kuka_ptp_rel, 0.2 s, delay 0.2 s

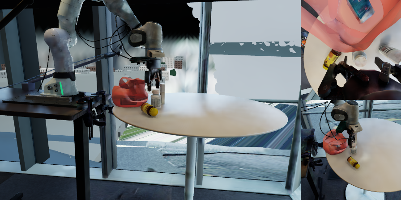R joints 3 22 -11 -124 5 145 10, 561 -84 101, 0 -1 -100, 34 94 -1, 88. Camera 728 -1220 289, -16 97 -21, 99 16 0

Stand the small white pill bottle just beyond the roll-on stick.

PTP_REL {A1 -0.64, A2 2.25, A3 0.58, A4 1.28, A5 0.29, A6 0.99, A7 -0.24}
